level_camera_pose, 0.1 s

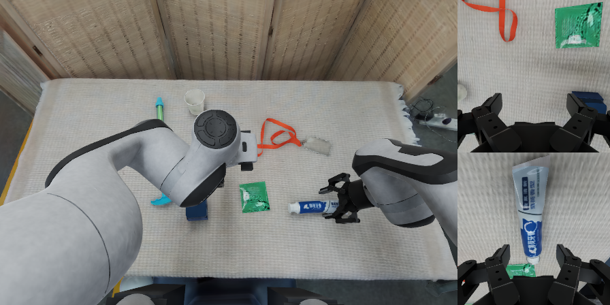R 290 768 168, -49 87 -2, 2 -1 -100, 62. L -28 683 266, -3 98 20, 5 21 -98, 85. Camera 846, 0 92 40, 100 0 0
R573692292451587498502499400062 L493671316497598520505521402085

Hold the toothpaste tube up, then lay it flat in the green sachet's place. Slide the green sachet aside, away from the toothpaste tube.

R572693293450587498502500400062 L501678321498598521507521403085
